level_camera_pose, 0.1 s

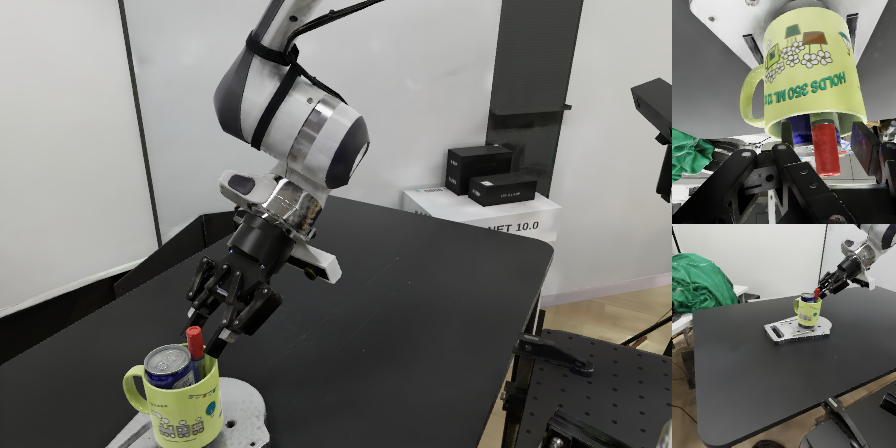R -162 387 505, -49 67 -56, 73 -3 -68, 46. Camera 540, 0 42 91, 100 0 0
R459597376451567444573497432046

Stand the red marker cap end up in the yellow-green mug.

R460595377451566444573497432046
